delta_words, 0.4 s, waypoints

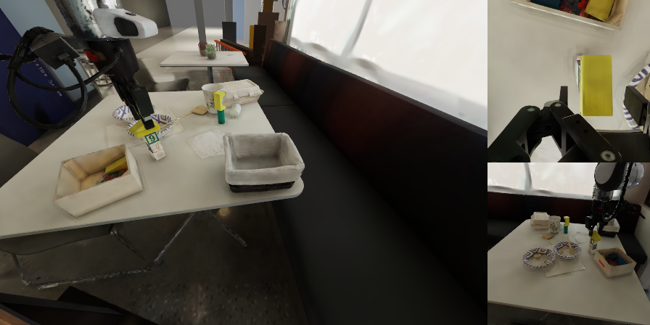R -252 208 362, 0 100 -1, -74 0 67, 61. Camera 329, 2 69 72, 100 -3 0

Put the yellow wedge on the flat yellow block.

R up 24 tipaway 0 close 1
